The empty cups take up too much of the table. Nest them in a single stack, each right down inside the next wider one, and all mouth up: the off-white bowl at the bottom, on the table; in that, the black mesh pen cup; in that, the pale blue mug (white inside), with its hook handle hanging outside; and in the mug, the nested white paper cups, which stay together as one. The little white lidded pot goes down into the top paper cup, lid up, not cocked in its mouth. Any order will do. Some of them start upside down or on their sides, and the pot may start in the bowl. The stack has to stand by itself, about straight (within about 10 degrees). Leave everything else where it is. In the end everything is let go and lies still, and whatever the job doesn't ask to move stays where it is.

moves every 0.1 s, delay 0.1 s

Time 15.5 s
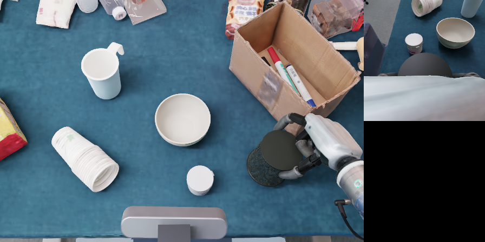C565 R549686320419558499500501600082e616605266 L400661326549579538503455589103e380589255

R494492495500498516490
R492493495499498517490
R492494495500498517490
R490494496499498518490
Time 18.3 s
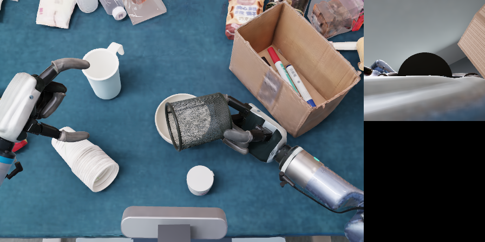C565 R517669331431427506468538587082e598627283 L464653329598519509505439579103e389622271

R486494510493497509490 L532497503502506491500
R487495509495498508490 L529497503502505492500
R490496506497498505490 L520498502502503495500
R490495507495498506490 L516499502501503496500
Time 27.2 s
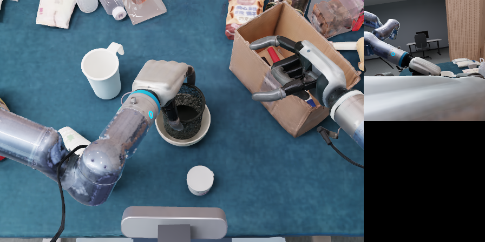C565 R534652343400497506506514599096e608585285 L502686344549586487524501597086e425620309

L499508500
L500507500
L500503500500500500522
L499501499500500500522
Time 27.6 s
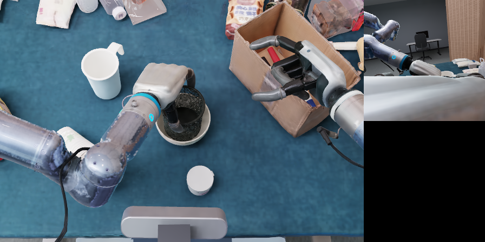C565 R534652343400497506506514599096e608585285 L503689344549586487524501597086e426622308

L499501500500500500517
L499501499500500500506
hold
hold
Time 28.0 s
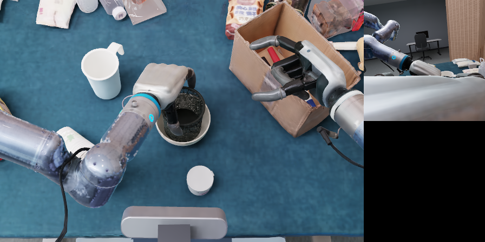C565 R534652343400497506506514599096e607585285 L502689344549586487524500597096e425621308

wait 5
R492502503501498497500 L498489500
R483505506502496494500 L497478500501499500500
R475507507503495493500 L486474502505497500500
R473508508503494491500 L476477500508495500500
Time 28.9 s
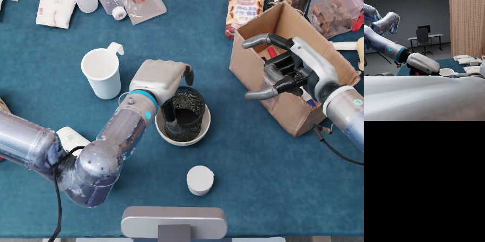C565 R528654345400506502502511599096e604586289 L500682344550586490523498597096e423620308

R473507510503494491500 L469480500509493500500
R473507510504494491500 L468484499509494500500
R473509509503494491500 L466488500509494500500
R473508509503494491500 L464491500509493501500
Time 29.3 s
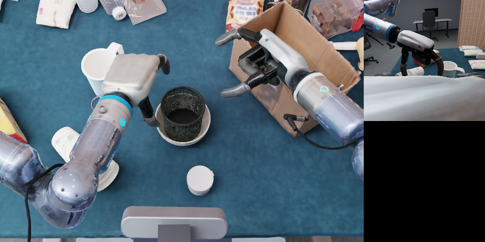C565 R517658349402521494495506600096e597586297 L487675344550586506514485598096e418621305

R482504506502496495500 L477494499506496501500
R481505505502496495500 L477494499506497500500
R477509508503495491500 L470491500507497500500
R471508508504494491500 L463491500507496501500
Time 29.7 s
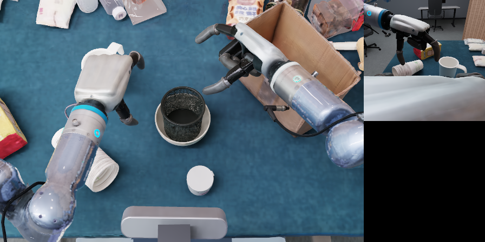C565 R509660352406533488488502599096e589586303 L476672343550585518508475596096e412621301

R481504506502496495500 L477494499505498500500
R482505505502496495500 L477494499505498500500
R478508508503495491500 L470491500506498500500
R471508507503494491500 L463491500506498501500
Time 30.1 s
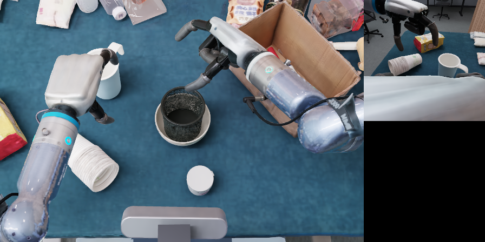C565 R500663355411544484482500598096e579585308 L465668343550582527504467594096e404619297

R481505505502496495500 L476494499504499501500
R482507505502496494500 L477495499504499502500
R477509508503494491500 L470492500505499501500
R470508507503493490500 L463491500506499501500
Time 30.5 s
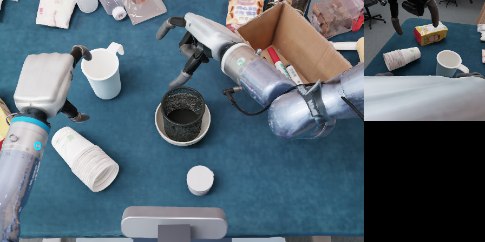C565 R493665358417552481476498597096e570584311 L455665343550581532503462592096e398615293

R482506503502496494500 L478495500504500501500
R480507504502496494500 L483497500502500502500
R473511509504494489500 L482495500502500501500
R471508507503493491500 L481496500503500502500
